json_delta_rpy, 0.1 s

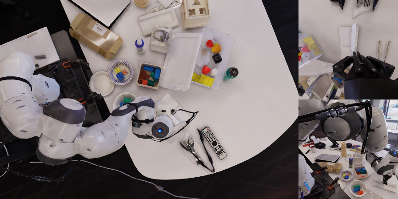R 527 -368 92, 22 7 -97, -91 -34 -24, 10. Camera 436 -316 1342, 3 6 -100, 92 -40 0

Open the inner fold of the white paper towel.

{"arm": {"position": {"x": -5.6, "y": -1.6, "z": -3.9}, "rotation": {"roll": 0.2, "pitch": -0.4, "yaw": 0.0}, "grip": 0.00}}
